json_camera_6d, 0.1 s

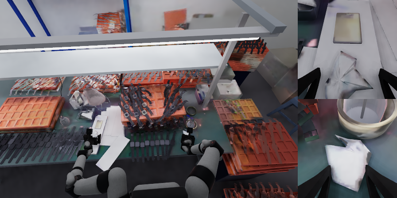R 321 310 1242, 16 -19 97, 98 15 -13, 49. L -450 303 1237, 7 -31 95, 100 5 -5, 84. Camera 1179, -1 -63 -78
{"right": {"position": [0.321, 0.310, 1.242], "rotation": [0.117, -0.971, -0.207, 0.980, 0.146, -0.134], "gripper": 0.049}, "left": {"position": [-0.450, 0.303, 1.237], "rotation": [0.033, -0.949, -0.313, 0.997, 0.052, -0.054], "gripper": 0.084}}

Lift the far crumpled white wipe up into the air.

{"right": {"position": [0.318, 0.307, 1.230], "rotation": [0.115, -0.972, -0.205, 0.981, 0.144, -0.132], "gripper": 0.046}, "left": {"position": [-0.451, 0.292, 1.223], "rotation": [0.033, -0.949, -0.314, 0.997, 0.051, -0.049], "gripper": 0.087}}
